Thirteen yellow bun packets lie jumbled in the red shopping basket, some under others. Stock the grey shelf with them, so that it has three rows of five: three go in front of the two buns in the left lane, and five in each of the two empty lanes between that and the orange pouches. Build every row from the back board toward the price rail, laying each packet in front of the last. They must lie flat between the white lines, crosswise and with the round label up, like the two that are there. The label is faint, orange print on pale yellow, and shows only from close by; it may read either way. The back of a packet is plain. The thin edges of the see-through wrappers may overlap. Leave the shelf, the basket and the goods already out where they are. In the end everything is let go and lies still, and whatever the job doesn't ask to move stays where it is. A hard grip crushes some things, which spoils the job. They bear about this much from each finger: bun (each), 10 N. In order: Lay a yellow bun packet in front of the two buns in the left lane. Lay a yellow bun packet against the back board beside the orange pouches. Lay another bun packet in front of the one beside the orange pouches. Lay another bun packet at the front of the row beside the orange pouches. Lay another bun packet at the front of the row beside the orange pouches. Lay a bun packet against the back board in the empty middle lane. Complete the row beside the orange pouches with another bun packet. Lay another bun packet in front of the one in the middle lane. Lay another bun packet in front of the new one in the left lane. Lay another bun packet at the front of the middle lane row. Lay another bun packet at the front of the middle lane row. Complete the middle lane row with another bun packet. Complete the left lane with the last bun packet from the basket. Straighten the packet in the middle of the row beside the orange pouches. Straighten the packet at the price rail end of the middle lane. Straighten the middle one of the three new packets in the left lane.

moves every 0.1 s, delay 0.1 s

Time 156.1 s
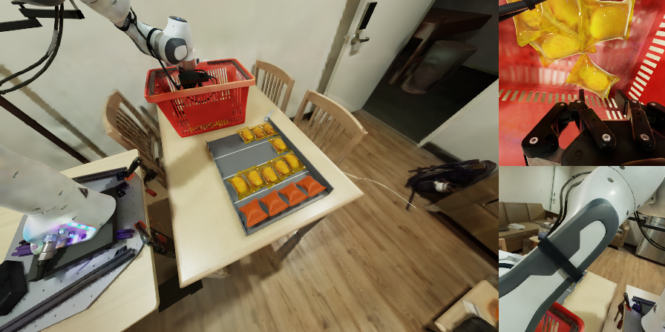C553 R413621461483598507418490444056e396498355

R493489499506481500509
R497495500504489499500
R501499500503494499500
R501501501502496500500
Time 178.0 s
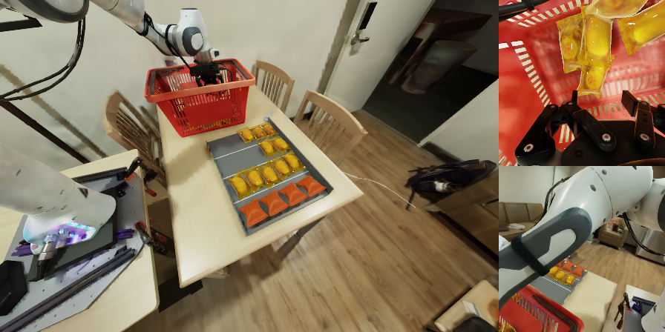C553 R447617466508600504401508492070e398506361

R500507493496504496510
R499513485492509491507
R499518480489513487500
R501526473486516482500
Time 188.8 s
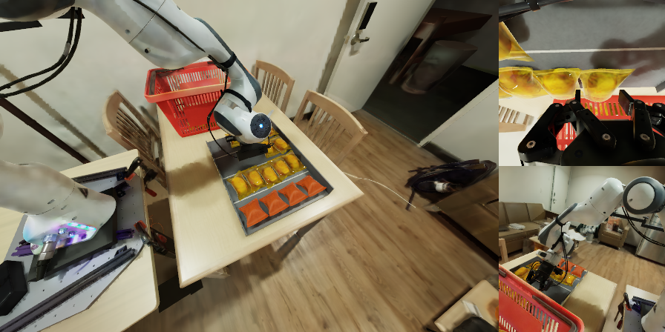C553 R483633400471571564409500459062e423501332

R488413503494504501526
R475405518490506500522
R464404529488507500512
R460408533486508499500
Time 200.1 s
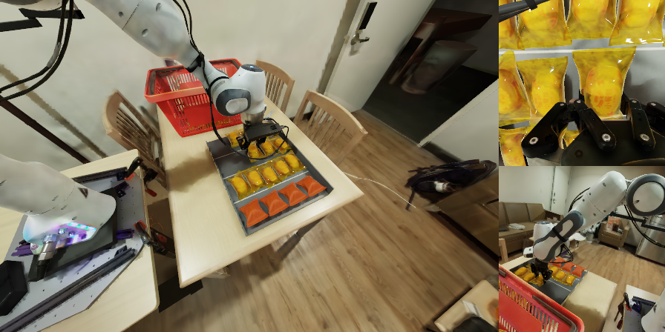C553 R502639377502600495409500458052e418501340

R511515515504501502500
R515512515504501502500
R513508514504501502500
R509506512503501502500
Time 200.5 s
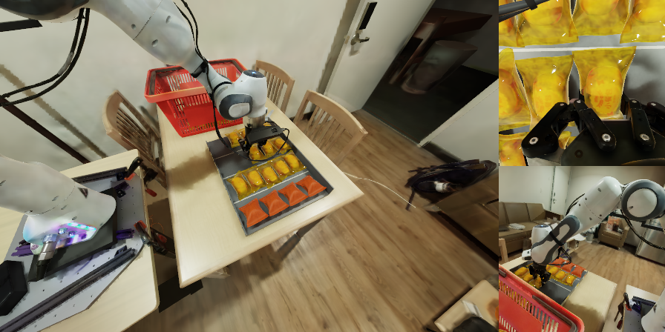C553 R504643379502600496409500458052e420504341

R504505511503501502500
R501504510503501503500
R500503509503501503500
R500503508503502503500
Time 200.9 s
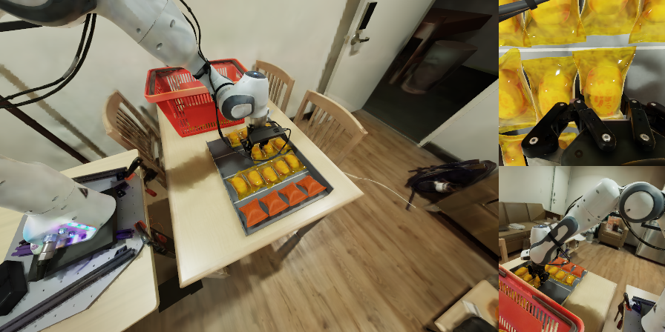C553 R506644380503600496409501458052e421506341

R500502506503501503500
R500502504
R500501502
hold
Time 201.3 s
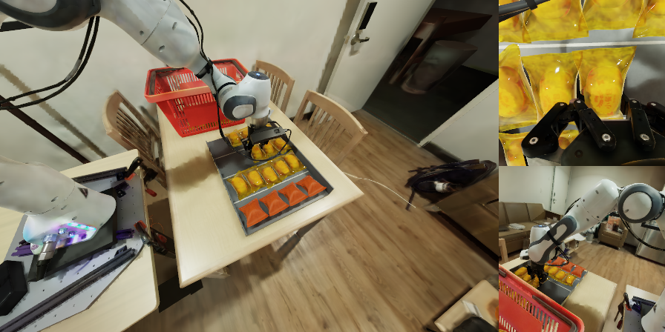C553 R507644382500600499409500459052e422507341

hold
hold
hold
R498501500499500500511
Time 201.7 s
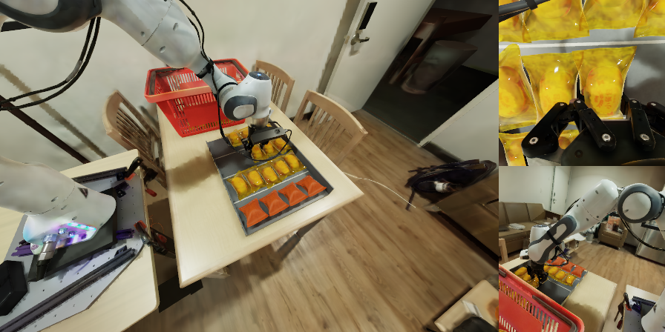C553 R507644382500600499409500459052e422507340

R496501499499500500511
R497500499499500500508
R498498498
R499488498
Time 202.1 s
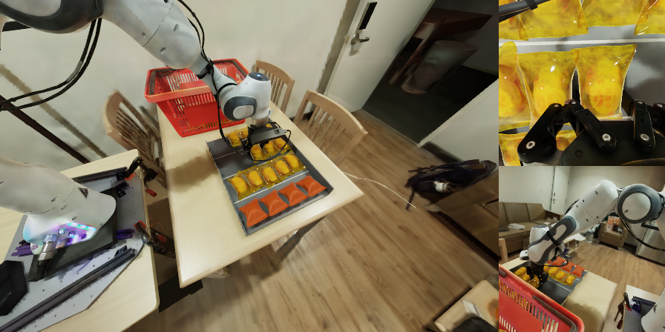C553 R506645382499600499409499458063e423507340

R500479498
R498460499
R496443498
R483426507498501499524
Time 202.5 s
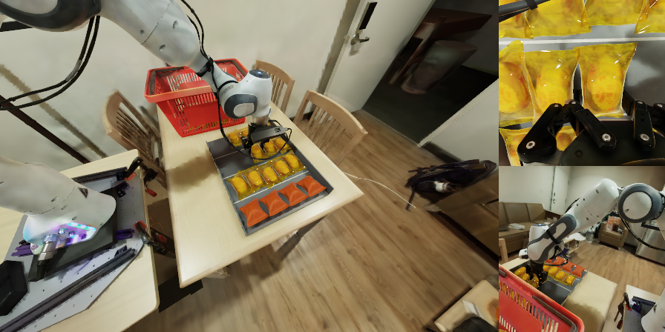C553 R506643383499600499409499458063e422507340

R470417515496501498524
R454416523494501498521
R442419527493501498511
R437423527492501498500
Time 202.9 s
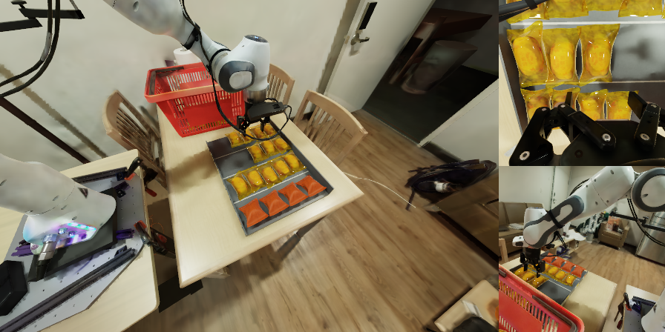C553 R503623391499600500410499457085e415497339

R438426525492502497500
R441428522492503497500
R444429521492503496500
R445432522493503496500
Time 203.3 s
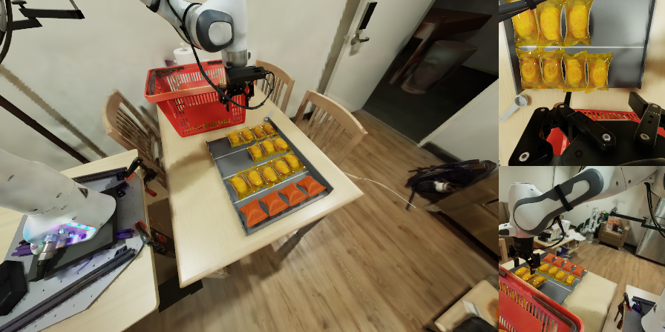C553 R483599407499600495410497456087e401486338

R445434525493503496500
R441443530493503496500
R437451534493503496500
R433470536492503495500
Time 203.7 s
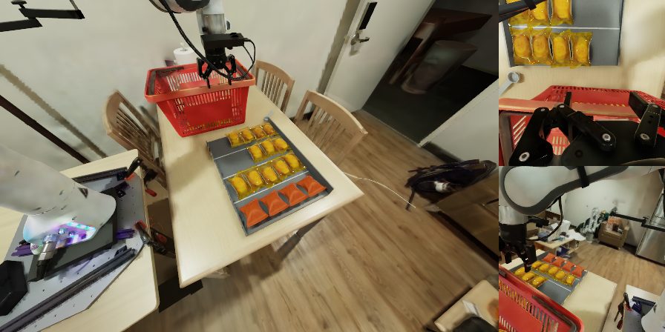C553 R465581419500600491411495455087e392481336

R431485537492503495500
R438514533492503494500
R447537530492503494500
R468564521492503494500
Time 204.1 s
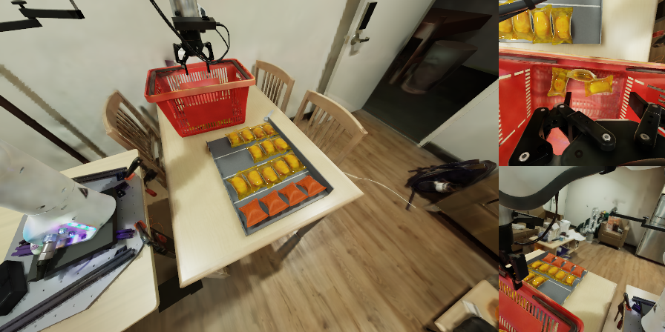C553 R441578433500599486411494455087e386481340

R485582516492503494500
R501591511494502494500
R508593508495502494500
R510580507496502494500
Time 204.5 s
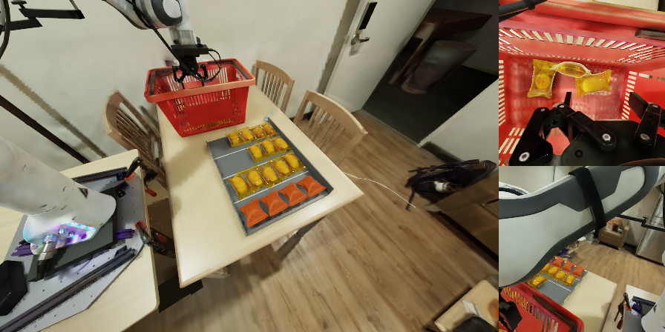C553 R431601437500598478411491456087e386488350

R510567507497502493500
R509539507498502493500
R509517506499501494500
R509501505500501494500
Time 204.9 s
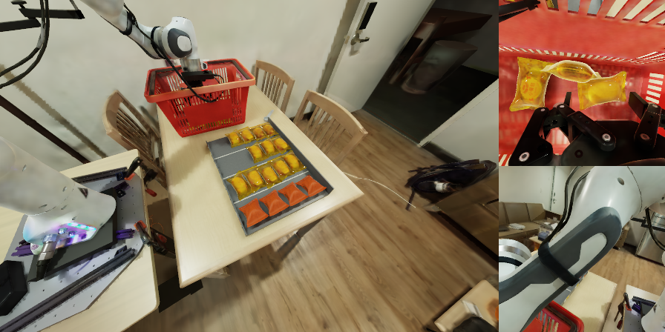C553 R431623438501597475411489456087e389498358

R509493504500501494500
R509493502500501494500
R508494499500502494500
R505496498499502496500
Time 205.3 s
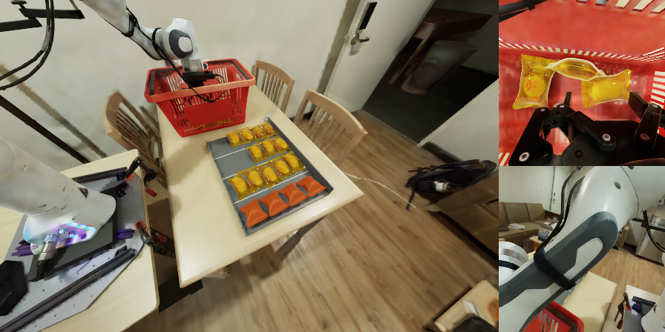C553 R432623440502597475411491456087e389499359

R503497497500501497500
R501497498
R501498498
R500498498
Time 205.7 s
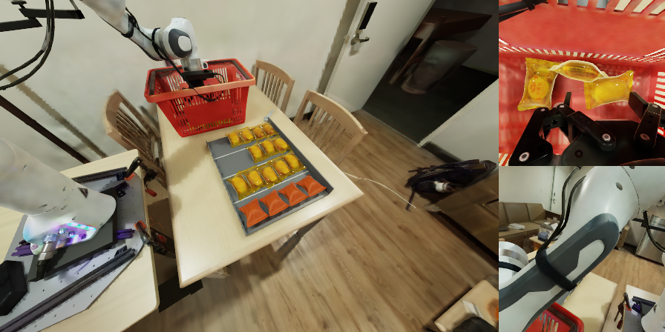C553 R434622440505597475410494457087e389499359

R500498497
R500499497
R499500497
R499501497
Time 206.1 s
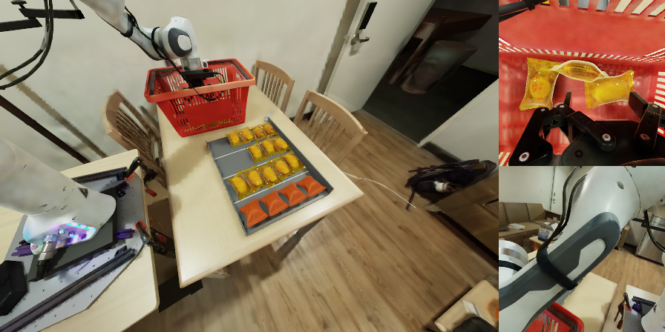C553 R434622440506597475410495458087e389499359

R499501498
hold
hold
hold
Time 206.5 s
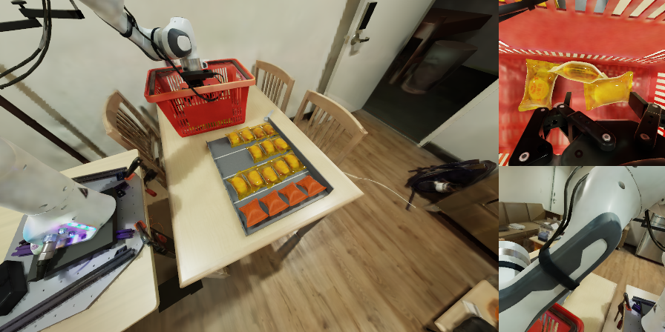C553 R434622439506597475410495457087e389498359

hold
R500496508498500501460
R500493516496500502460
R495492516489501504460
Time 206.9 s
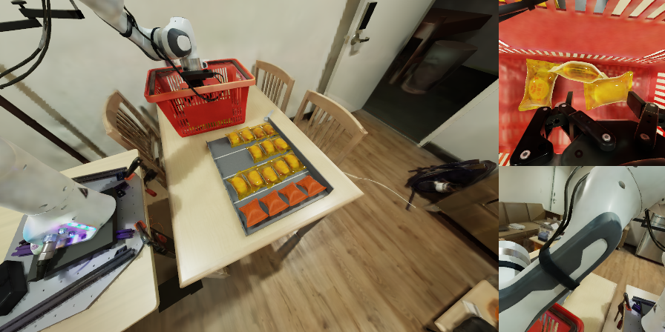C553 R434622439506597475410495457083e389498359

R491494516483501507460
R483512493480501508460
R477530471480502509460
R478546462484502508460
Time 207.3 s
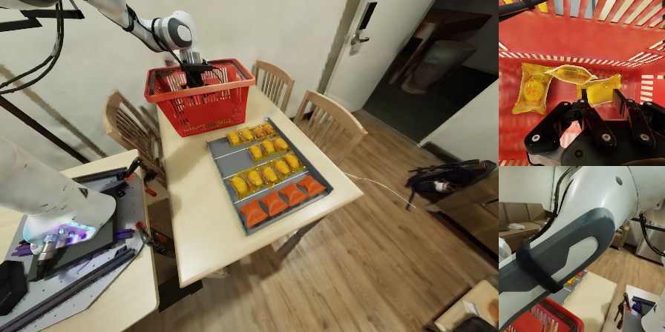C553 R431618438503592461410485459039e388503363

R482550462489502507468
R488543473494502505478
R492535483497502504487
R495528493500502503500
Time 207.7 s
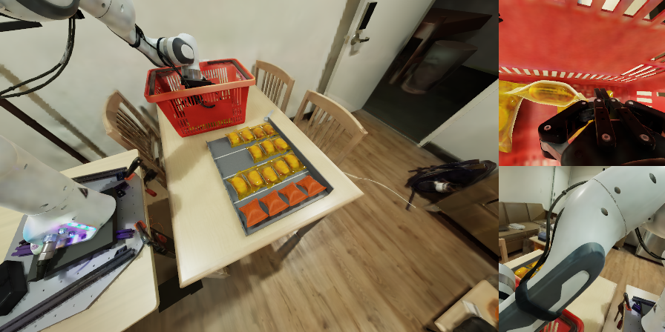C553 R426630427499586450411477462003e389508365

R497525498500502502500
R498524501501502502500
R498526502
R498521503501502502498
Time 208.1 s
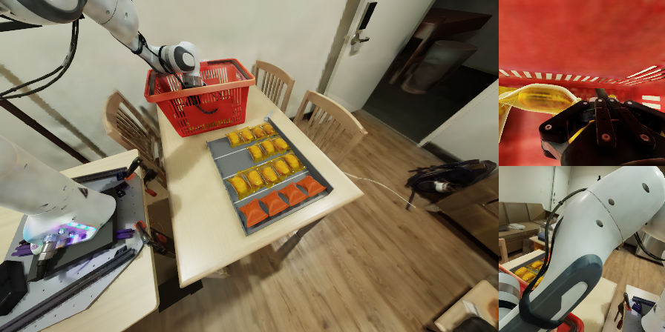C553 R426636424499586449411476462002e389509366

R498516503500502502498
R502511506500502502498
R506508508501502502498
R506507509501502502498
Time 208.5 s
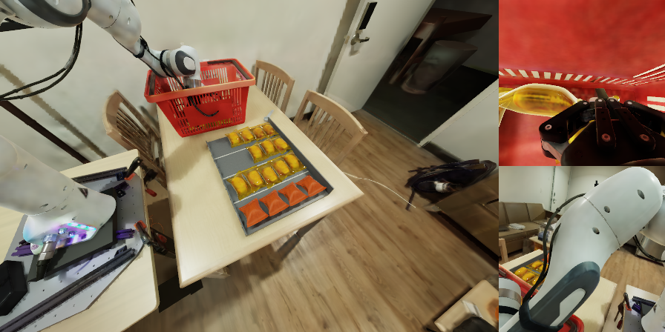C553 R425639424499586449411476462002e389511367

R505507509501502502498
R507508516
R508509522502502502498
R510509528
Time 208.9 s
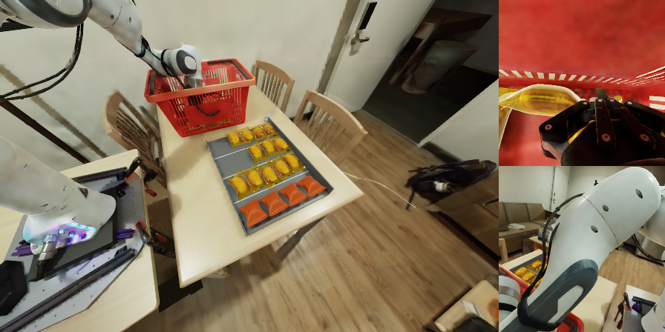C553 R427638425499587450410477462002e390511367

R511509530502501502498
R512509530
R512509530501501502498
R512510530501501502498
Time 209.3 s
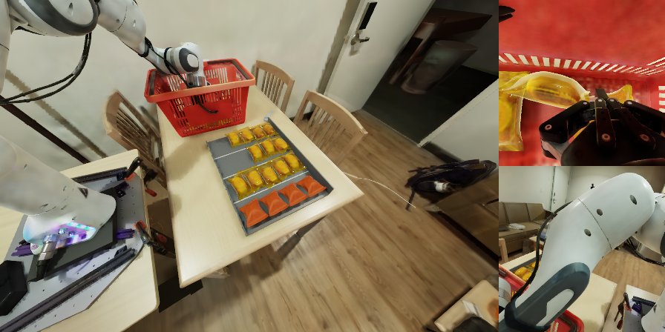C553 R430638432500588453410479461002e391515369

R512510530502501502498
R512510530502501503498
R512510530502501503498
R508510523501501503498
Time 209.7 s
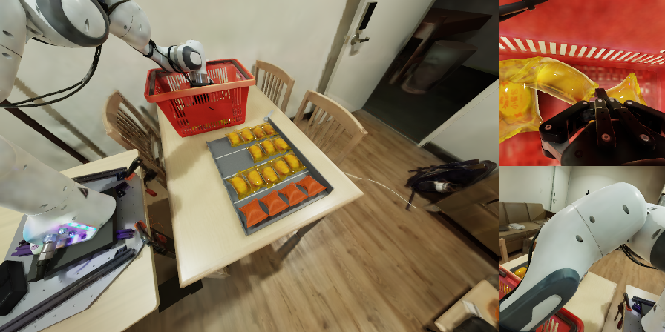C553 R434638439501589455410482461002e392521371

R505511516500501504498
R502504510500500504498
R501496506499500505498
R501480504500500505498
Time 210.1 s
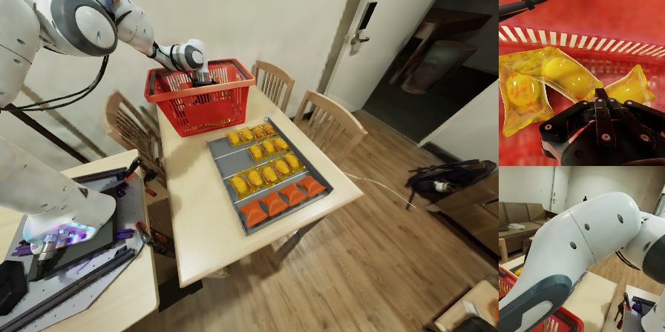C553 R435638443502590456409483461002e393525372

R500467503500500505498
R505458505505493505498
R510452505510486505498
R514457504514480504540
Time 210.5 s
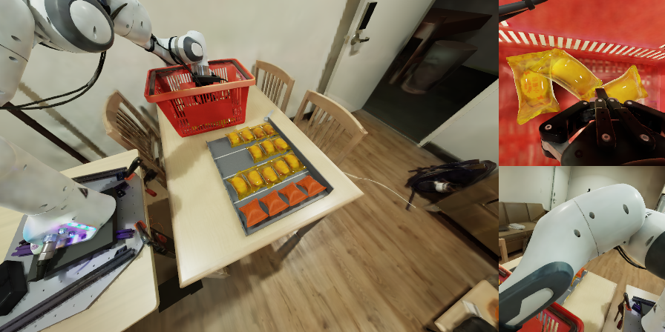C553 R437630446503591459411484458002e393522370

R517465501516476502540
R514474496514476501540
R509480494512477501540
R502489492507484502540
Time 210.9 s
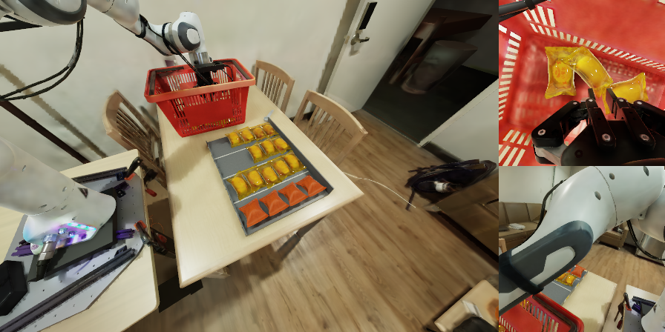C553 R444619450511596475422493438028e392508365

R497495492504490502537
R495499494501495502528
R496502496501496502519
R497502498500497502509
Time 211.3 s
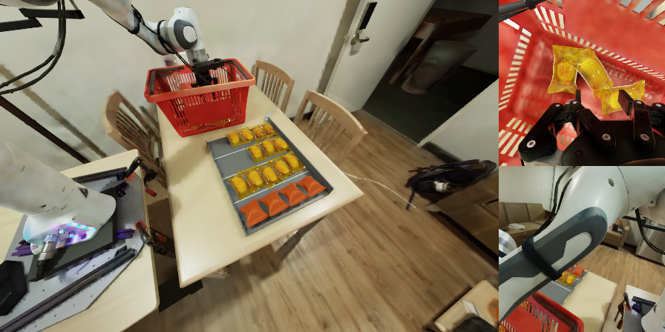C553 R444616448513597481428496431065e392502360

R498502499500498502500
hold
hold
hold
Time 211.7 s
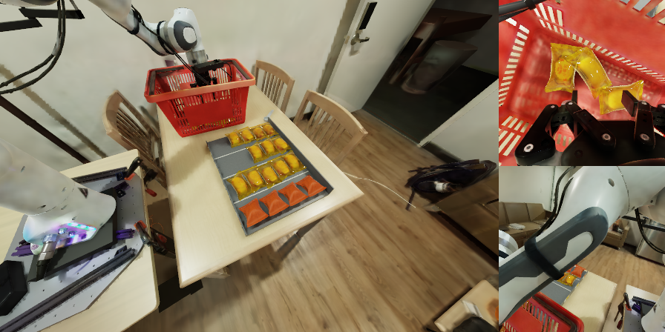C553 R444617448512597481429495430070e392502360

hold
hold
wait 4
R505505504500502499509
R509509509500503498509
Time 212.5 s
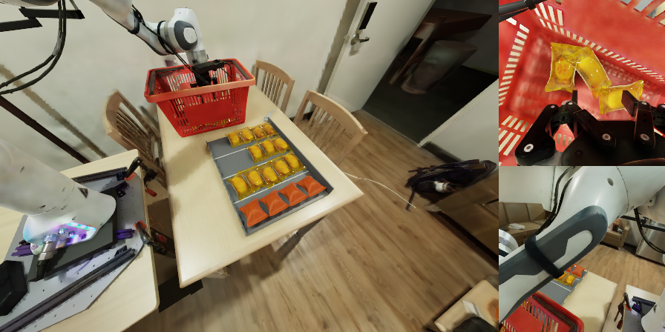C553 R444616448511598481429495429071e393502360

R519520518500507495500
R528530528501511492493
R536544533501513491493
R539555536501514490500
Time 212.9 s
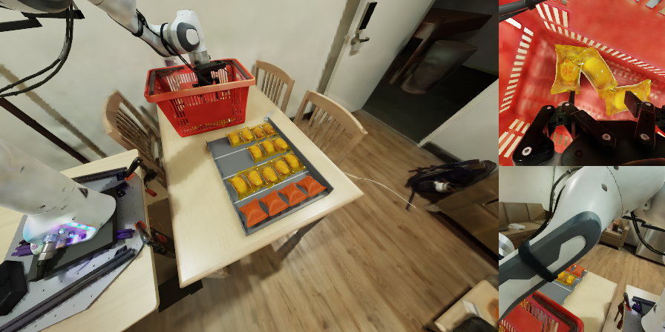C553 R447619451513597482426498433074e394506362

R534556530500511491500
R527554523500508492500
R519543516499505494500
R514533512500503495500
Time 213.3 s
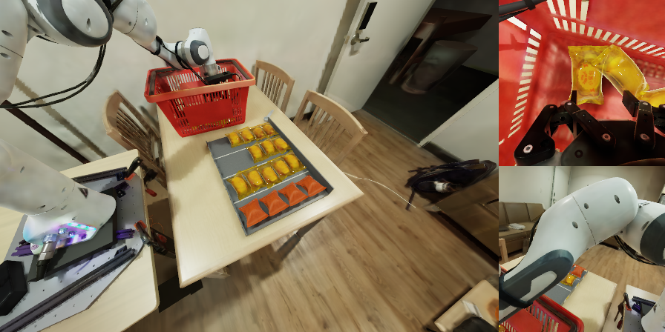C553 R455632455516597481420502440072e397519368

R511526510500502496500
R510523507501502496500
R510523506501502497500
R509524504501502497500
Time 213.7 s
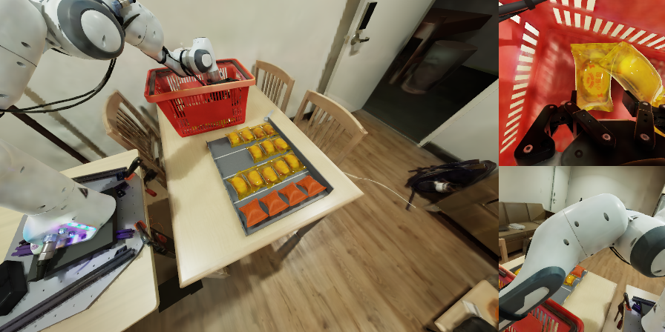C553 R457640456518596480420502441072e398527370

R508520505501502497500
R507516504500502497500
R506513504500502497480
R506510504500502497480
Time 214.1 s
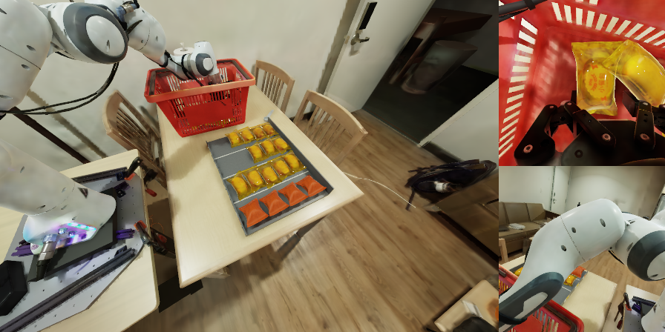C553 R458643456518596480420503441070e399529371

R506508505500502497483
R505506505501502497493
R503499506
R500492506
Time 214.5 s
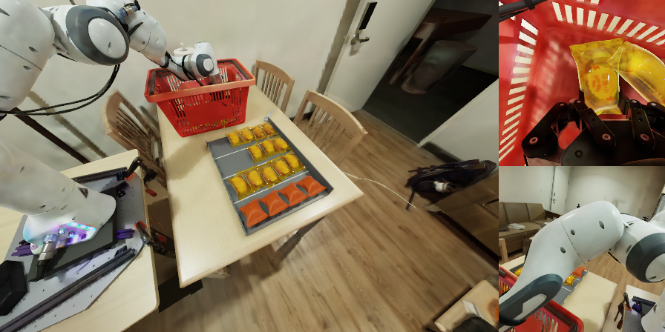C553 R459644456519596480419504442052e399530371

R496473508
R492455508
R486431503498502500500
R482413496497502500500
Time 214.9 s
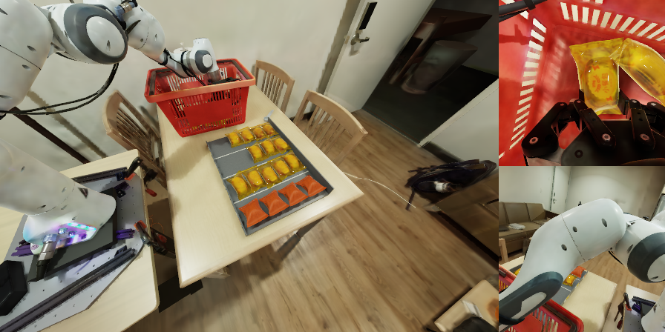C553 R459638460520596482419506442052e398528370

R480401490497503501500
R478397486498503501500
R476399481498503501500
R474402478497503502500
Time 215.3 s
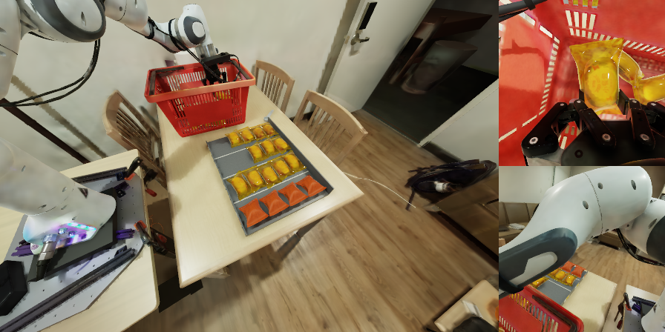C553 R456611461520596481418506443052e394516367

R477433480497503502500
R482463483497502502500
R487490486498502502500
R490504488498501502500
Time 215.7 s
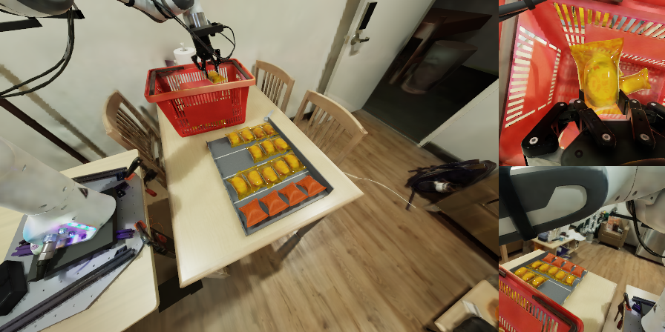C553 R452589459520596480417506444052e391505363

R491506489
R492502492
R493499495
R494496497
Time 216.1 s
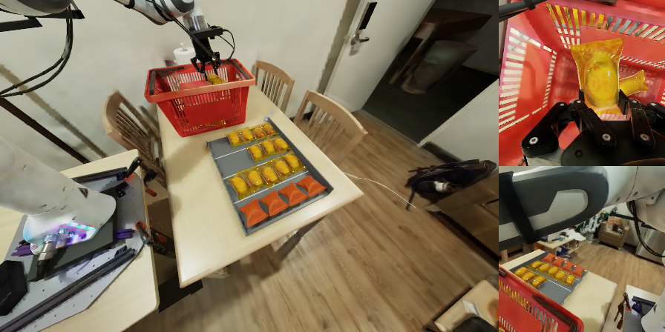C553 R451591457519596478417504445052e391505363

R496495498
R498497500
hold
R500502501
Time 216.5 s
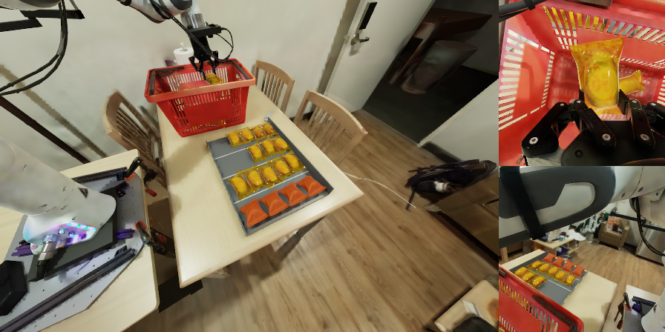C553 R449589456519596478417504445052e390503362

R501503502
R501502502
R501501502
R501501502
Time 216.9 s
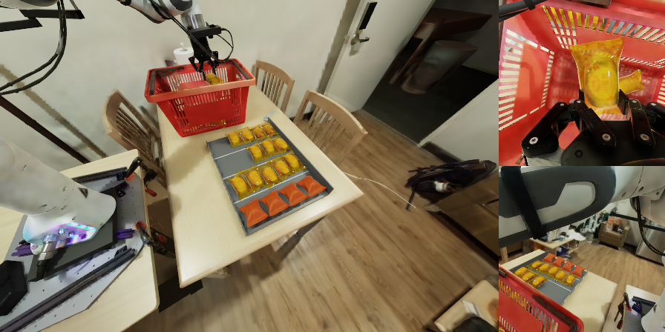C553 R449590456518596478416504445052e390502361

R501500502
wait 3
R501493500
R502485498500501500500
R504468493
R505452488499502500500
R512445466498503501500
R519445447498504501500
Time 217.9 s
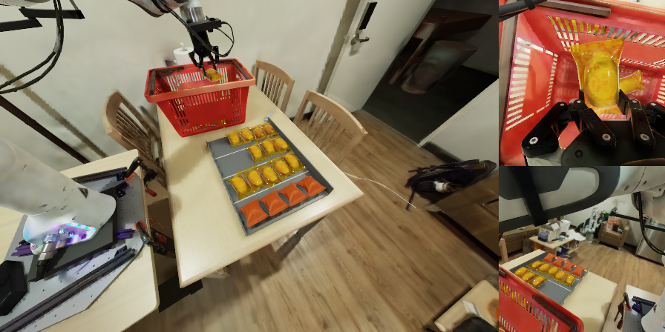C553 R451583455519596479416505447052e390500360

R527459427498504502500
R530474412497504502500
R530492403497503503500
R529503403498502502500
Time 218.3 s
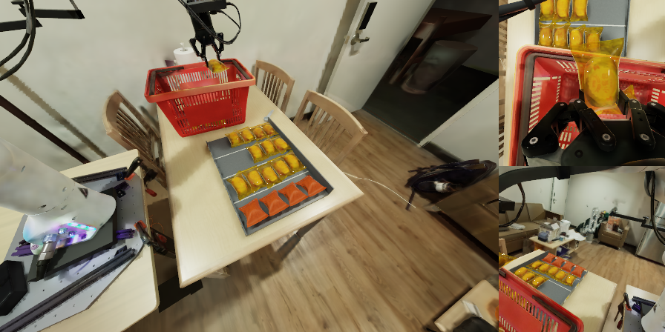C553 R461570438518596477412505452052e390491350

R526519406499502501500
R524530410499501500500
R520546419498501499500
R517557427
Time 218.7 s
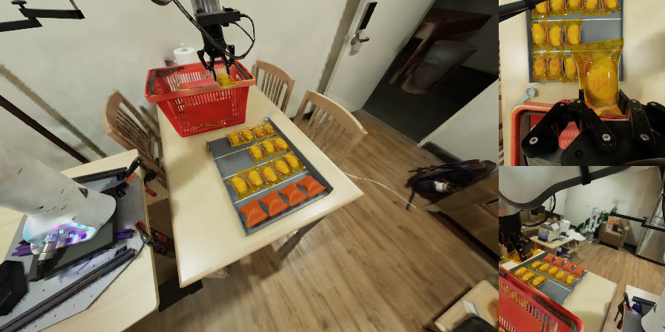C553 R473575413515596475409503458052e391482338

R514567437498500499500
R513572444498500499500
R515573448
R517575452498500499500
